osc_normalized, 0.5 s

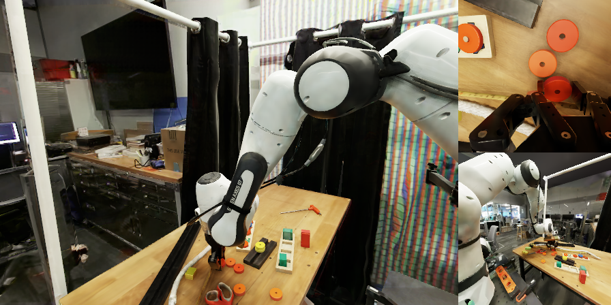R 629 71 21, 12 -18 -98, -53 82 -21, 36. Camera 108 480 561, 72 -65 -22, -68 -73 -5

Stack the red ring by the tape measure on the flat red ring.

[-0.066, -0.055, 0.093, 0.094, -0.106, -0.462, 0.50]
